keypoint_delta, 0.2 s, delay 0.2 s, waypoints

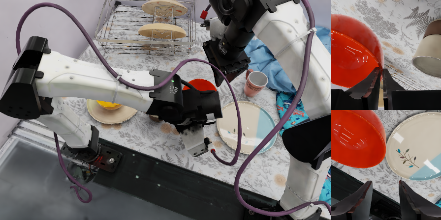R 160 470 364, -7 97 21, 93 -1 36, 30. L 60 550 324, 28 87 40, -85 42 -33, 4. Camera 697, 0 87 49, 100 0 0

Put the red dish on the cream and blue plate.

R490507488501500500505495512 L500500499502499502495503499
